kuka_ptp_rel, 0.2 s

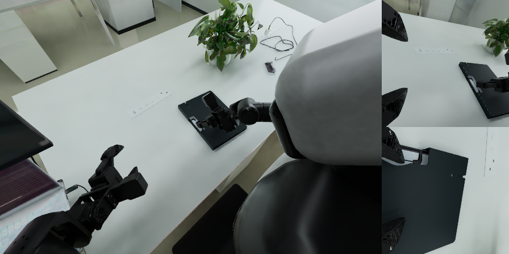R joints -18 -40 44 -98 -69 28 -55, 494 -265 24, 65 -22 -73, -13 -98 17, 92. L joints -82 85 -109 -128 6 7 -10, 438 170 239, 55 -61 -57, -68 6 -73, 80. Camera 115 178 798, 41 -37 -83, -67 -75 0

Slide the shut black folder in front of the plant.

R: PTP_REL {A1 0.42, A2 -1.03, A3 -0.32, A4 -0.24, A5 -0.16, A6 -0.27, A7 0.77}
R: GRIP(92.0)
L: GRIP(80.0)
